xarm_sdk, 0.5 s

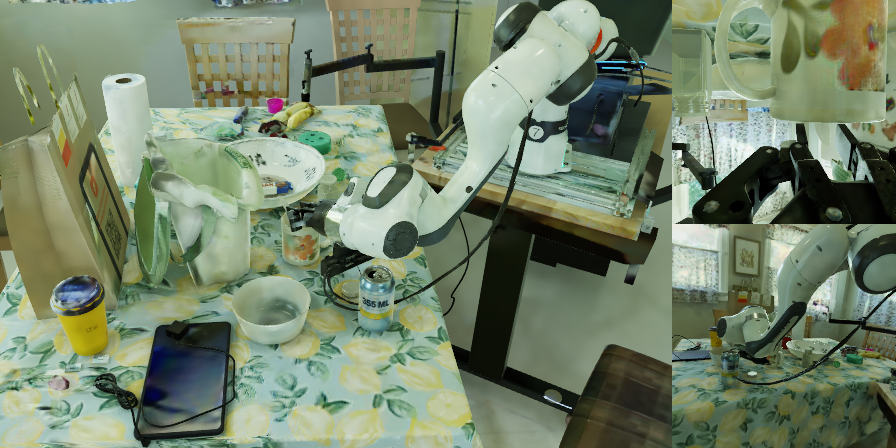R 594 -364 117, -40 -87 -31, 91 -42 0, 30. Camera 1551 262 830, -73 -41 -55, -49 87 1
arm.set_servo_cartesian([593.7, -363.5, 117.5, -179.4, 72.2, 65.9])
arm.set_gripper_position(292)

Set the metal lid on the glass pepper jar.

arm.set_servo_cartesian([601.9, -346.5, 136.5, -179.8, 68.6, 65.3])
arm.set_gripper_position(291)
